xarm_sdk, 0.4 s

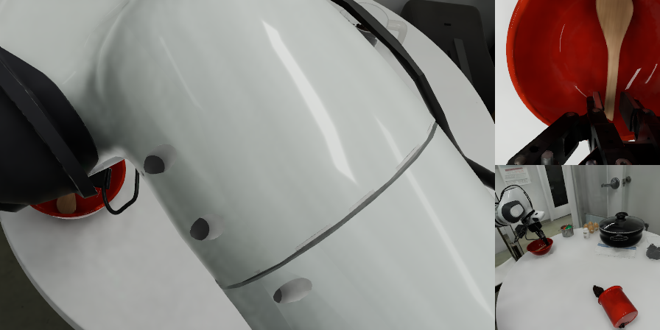R 586 277 44, 24 -5 -97, 20 98 0, 21. Camera 1 197 862, 55 -18 -81, -10 -98 15
arm.set_servo_cartesian([585.6, 277.2, 43.7, 179.8, 14.1, 168.1])
arm.set_gripper_position(209)

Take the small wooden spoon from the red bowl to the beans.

arm.set_servo_cartesian([583.3, 275.1, 44.9, 180.1, 13.9, 168.0])
arm.set_gripper_position(202)
